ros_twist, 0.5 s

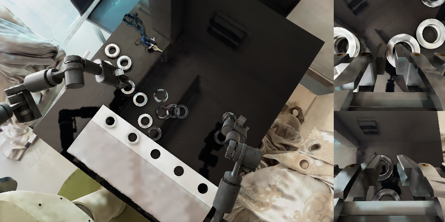R 689 -288 63, 51 -1 -86, -1 -100 0, 28. L 555 222 40, 28 -27 -92, -64 -77 3, 14. Camera 365 -145 1202, 16 11 -98, 58 -82 0

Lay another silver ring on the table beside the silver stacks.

right_twist: {linear: {x: 0.000, y: 0.000, z: 0.000}, angular: {x: 0.00, y: 0.00, z: 0.00}}
right_gripper: {position: 0.031}
left_twist: {linear: {x: -0.002, y: 0.091, z: -0.004}, angular: {x: 0.04, y: -0.03, z: 0.04}}
left_gripper: {position: 0.011}
